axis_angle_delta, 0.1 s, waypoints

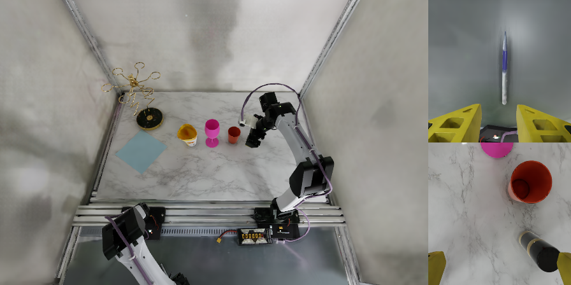R 326 -182 187, 19 33 -92, 95 -30 9, 89. L -253 135 70, 10 25 -96, -55 82 15, 27. Camera -159 -6 948, 50 -1 -87, 0 -100 1

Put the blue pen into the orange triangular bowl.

right position: -2.9 -0.8 -0.9; rotation: -0.14 0.98 0.10 6.5; gripper: 8.9
left position: 0.4 0.4 0.1; rotation: 0.76 -0.65 -0.01 1.6; gripper: 2.6
